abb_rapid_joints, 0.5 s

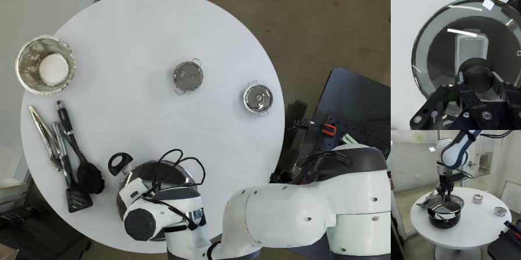R joints 20 28 7 -114 -8 141 19, 541 281 196, 0 -1 -100, -24 97 -1, 47. Camera 486 94 1393, 3 -4 -100, -93 -38 -1
MoveAbsJ [20.4,27.9,7.3,-114.1,-7.5,141.5,18.5], vmax, fine, tool0;
g_MoveTo 46.8;

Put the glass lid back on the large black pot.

MoveAbsJ [20.4,32.1,7.3,-112.8,-8.0,147.1,19.5], vmax, fine, tool0;
g_MoveTo 6.7;
